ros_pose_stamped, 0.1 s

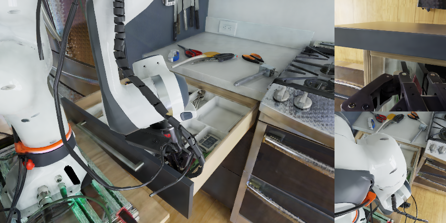R 250 -232 -101, 3 -30 -95, -8 95 -30, 19. Camera -63 -514 412, 56 59 -57, 72 -70 -2
pose: {position: {x: 0.2498, y: -0.2319, z: -0.1005}, orientation: {x: -0.044, y: 0.987, z: -0.153, w: 0.008}}
gripper: {position: 0.0191}

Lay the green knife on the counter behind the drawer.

pose: {position: {x: 0.2537, y: -0.2418, z: -0.1314}, orientation: {x: -0.043, y: 0.988, z: -0.147, w: 0.006}}
gripper: {position: 0.0196}
